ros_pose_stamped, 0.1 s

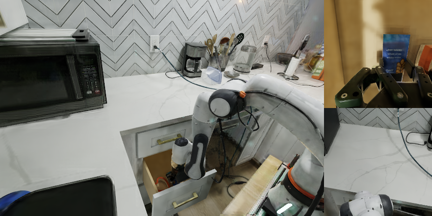R 460 121 -450, -2 -1 -100, 24 97 -1, 46. Camera 87 610 477, 63 -56 -54, -63 -78 6
pose: {position: {x: 0.4597, y: 0.1207, z: -0.4498}, orientation: {x: -0.123, y: -0.992, z: 0.005, w: 0.009}}
gripper: {position: 0.0460}

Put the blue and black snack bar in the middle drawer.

pose: {position: {x: 0.4633, y: 0.1170, z: -0.4606}, orientation: {x: -0.127, y: -0.992, z: 0.003, w: 0.004}}
gripper: {position: 0.0065}
